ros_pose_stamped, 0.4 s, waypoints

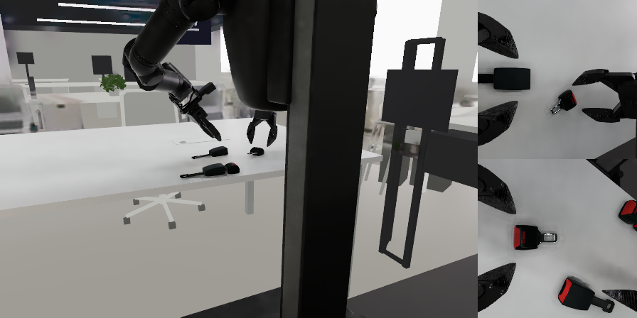R 482 -189 37, -16 29 -94, 87 49 0, 83. L 527 -9 74, 1 -61 -79, -100 -3 1, 73. Camera -782 470 373, 88 -39 -27, -41 -91 0
right_pose: {position: {x: 0.4817, y: -0.1885, z: 0.0367}, orientation: {x: -0.499, y: -0.850, z: -0.087, w: 0.146}}
right_gripper: {position: 0.0831}
left_pose: {position: {x: 0.5271, y: -0.0089, z: 0.0740}, orientation: {x: 0.679, y: -0.659, z: 0.230, w: 0.229}}
left_gripper: {position: 0.0727}

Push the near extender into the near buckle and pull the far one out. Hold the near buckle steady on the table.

right_pose: {position: {x: 0.4816, y: -0.1898, z: 0.0474}, orientation: {x: -0.499, y: -0.849, z: -0.089, w: 0.149}}
right_gripper: {position: 0.0924}
left_pose: {position: {x: 0.5271, y: -0.0090, z: 0.0740}, orientation: {x: 0.678, y: -0.659, z: 0.232, w: 0.228}}
left_gripper: {position: 0.0736}
